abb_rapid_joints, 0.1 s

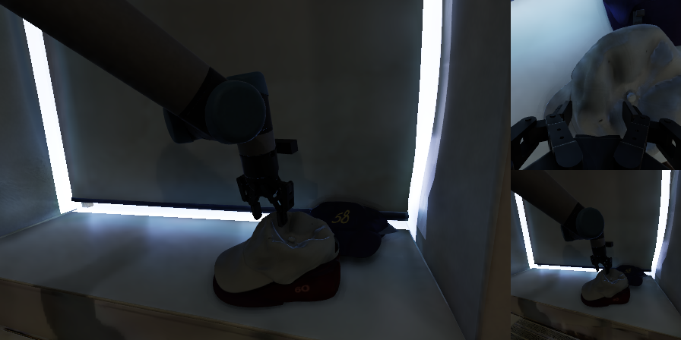R joints -226 -72 109 -136 -85 -22, 515 -315 122, 18 -6 -98, -41 -91 -1, 60. Camera -32 -460 345, 94 29 -20, 28 -96 -6
MoveAbsJ [-226.3,-72.4,109.0,-136.4,-85.3,-21.6], vmax, fine, tool0;
g_MoveTo 59.6;

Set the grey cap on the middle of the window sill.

MoveAbsJ [-226.1,-71.2,109.5,-137.8,-85.1,-21.5], vmax, fine, tool0;
g_MoveTo 55.1;
